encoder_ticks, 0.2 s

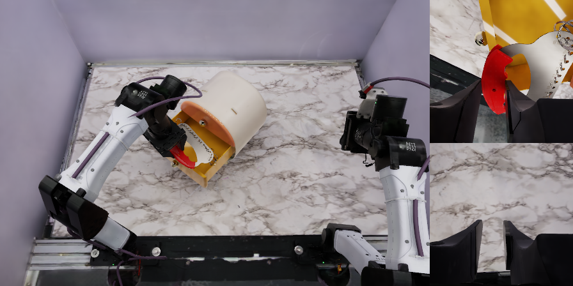R joints -7 56 68 -57 -2 -2, 250 -329 249, 69 -5 -72, -7 -100 0, 26. L joints -31 88 94 -85 -4 -72, 234 145 227, 20 -2 -98, 65 -74 15, 30. Camera -164 38 965, 49 0 -87, -1 -100 0
1968,2691,2819,1402,2029,2026,26,1694,3047,3117,1078,1997,1224,30

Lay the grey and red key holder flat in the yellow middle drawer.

1968,2691,2819,1402,2029,2026,26,1718,3078,3125,1082,1987,1192,0
